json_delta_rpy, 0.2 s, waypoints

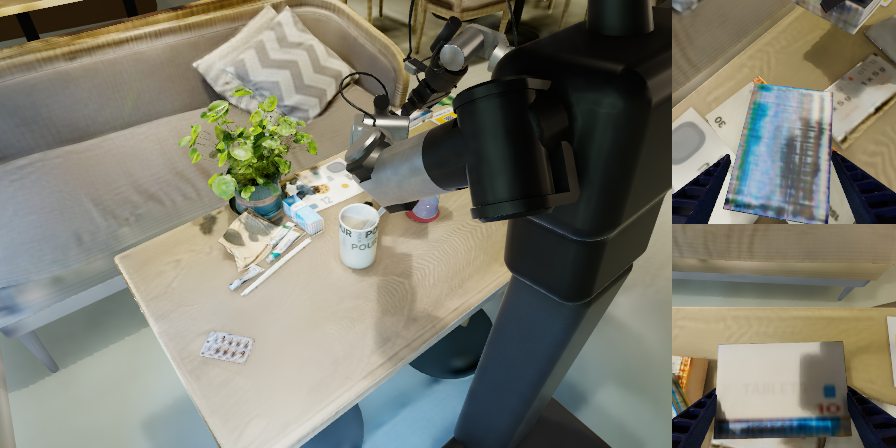R 586 -271 120, 54 1 -84, 3 -100 0, 102. L 531 -100 73, 49 -51 -70, -73 -69 0, 90. Camera -254 653 839, 58 -44 -68, -61 -79 -1

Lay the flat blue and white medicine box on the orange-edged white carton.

{"right": {"position": {"x": 0.0, "y": -0.1, "z": 0.0}, "grip": 0.95}, "left": {"position": {"x": -0.6, "y": -1.1, "z": 0.0}, "rotation": {"roll": -0.1, "pitch": 0.1, "yaw": 0.0}, "grip": 0.91}}
